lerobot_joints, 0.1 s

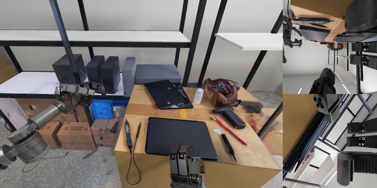R joints -106 94 -141 63 -18 93 97, 338 -155 56, 99 -12 1, 1 1 -100, 29, tips -59 -72 132, -65 -107 130, -41 -125 130, -6 -90 64. L joints -127 -49 -38 107 -165 35 -152, 552 199 186, -18 -97 15, 83 -24 -51, 53, tips -57 80 131, -65 138 125, -45 167 130, -11 105 33. Torso joints 145. Base. Camera 54 1 534, 81 -1 -58, -1 -100 0
{"right_j1.pos": -106.1, "right_j2.pos": 93.8, "right_j3.pos": -141.0, "right_j4.pos": 63.1, "right_j5.pos": -18.2, "right_j6.pos": 92.5, "right_j7.pos": 97.0, "right_grip.pos": 23, "right_thumb_x.pos": -59.2, "right_thumb_y.pos": -71.8, "right_thumb_z.pos": 132.0, "right_index_x.pos": -65.0, "right_index_y.pos": -106.6, "right_index_z.pos": 129.9, "right_middle_x.pos": -41.3, "right_middle_y.pos": -124.6, "right_middle_z.pos": 129.5, "right_ring_x.pos": -5.7, "right_ring_y.pos": -90.1, "right_ring_z.pos": 63.7, "left_j1.pos": -127.5, "left_j2.pos": -49.4, "left_j3.pos": -38.3, "left_j4.pos": 106.6, "left_j5.pos": -165.4, "left_j6.pos": 34.5, "left_j7.pos": -152.0, "left_grip.pos": 41, "left_thumb_x.pos": -57.3, "left_thumb_y.pos": 80.0, "left_thumb_z.pos": 130.5, "left_index_x.pos": -65.5, "left_index_y.pos": 137.6, "left_index_z.pos": 125.3, "left_middle_x.pos": -45.0, "left_middle_y.pos": 167.3, "left_middle_z.pos": 129.7, "left_ring_x.pos": -11.0, "left_ring_y.pos": 105.1, "left_ring_z.pos": 32.9, "t1.pos": 144.9, "forward.pos": 0.0, "left.pos": 0.0, "turn_left.pos": 0.0}

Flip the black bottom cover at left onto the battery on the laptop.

{"right_j1.pos": -105.1, "right_j2.pos": 94.0, "right_j3.pos": -140.7, "right_j4.pos": 62.2, "right_j5.pos": -17.7, "right_j6.pos": 92.7, "right_j7.pos": 97.4, "right_grip.pos": 25, "right_thumb_x.pos": -59.1, "right_thumb_y.pos": -72.1, "right_thumb_z.pos": 131.8, "right_index_x.pos": -65.0, "right_index_y.pos": -106.6, "right_index_z.pos": 129.9, "right_middle_x.pos": -41.3, "right_middle_y.pos": -124.6, "right_middle_z.pos": 129.6, "right_ring_x.pos": -5.7, "right_ring_y.pos": -90.1, "right_ring_z.pos": 63.9, "left_j1.pos": -127.5, "left_j2.pos": -49.4, "left_j3.pos": -38.3, "left_j4.pos": 106.6, "left_j5.pos": -165.4, "left_j6.pos": 34.5, "left_j7.pos": -152.0, "left_grip.pos": 44, "left_thumb_x.pos": -57.2, "left_thumb_y.pos": 80.2, "left_thumb_z.pos": 130.2, "left_index_x.pos": -65.3, "left_index_y.pos": 137.1, "left_index_z.pos": 125.1, "left_middle_x.pos": -44.7, "left_middle_y.pos": 166.8, "left_middle_z.pos": 129.7, "left_ring_x.pos": -10.9, "left_ring_y.pos": 105.0, "left_ring_z.pos": 33.2, "t1.pos": 144.9, "forward.pos": 0.1, "left.pos": 0.0, "turn_left.pos": 0.0}
